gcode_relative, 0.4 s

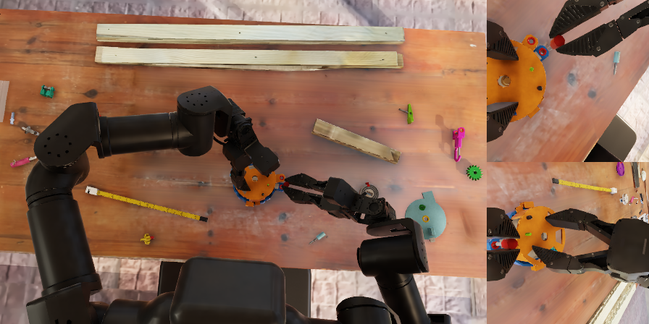R 321 -129 105, 26 72 -64, 94 -34 1, 14. L 337 -41 75, -29 -25 -92, -67 75 0, 56. Camera 141 -22 1122, 22 2 -97, 7 -100 0

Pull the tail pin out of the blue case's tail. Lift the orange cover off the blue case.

T1 G91 G1 X6.0 Y-43.8 Z-8.9 A-18.7 B6.3 C3.7 S0.0
T2 G91 G1 X-0.2 Y-0.1 Z0.0 A0.0 B0.0 C0.0 S15.6
